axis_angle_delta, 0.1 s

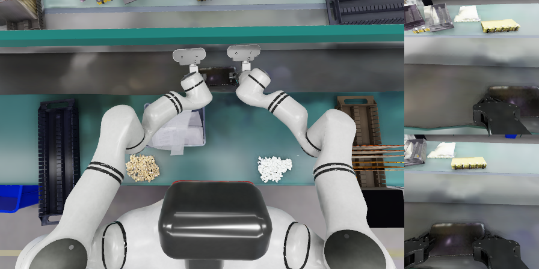R 504 -135 4, 47 -1 -88, 4 -100 3, 0. L 495 42 6, 47 5 -88, 7 -100 -2, 0. Camera 155 -5 822, 12 2 -99, 0 -100 -2

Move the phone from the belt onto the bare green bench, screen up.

right position: -0.2 0.9 1.5; rotation: 1.00 0.01 0.08 1.5
left position: -0.1 -1.3 1.4; rotation: -0.88 -0.08 -0.47 1.8
